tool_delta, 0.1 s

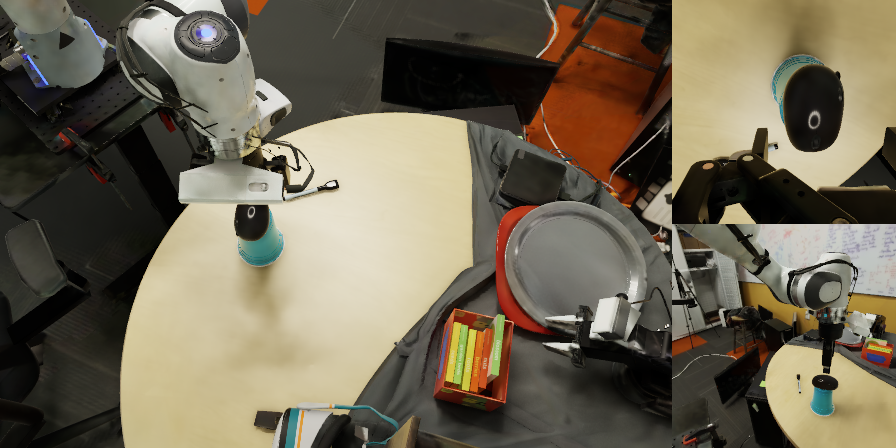R -141 758 441, -1 100 0, -100 -1 1, 83. Camera 966, 1 89 46, 100 -1 0

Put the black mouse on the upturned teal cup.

R498503493500499499501
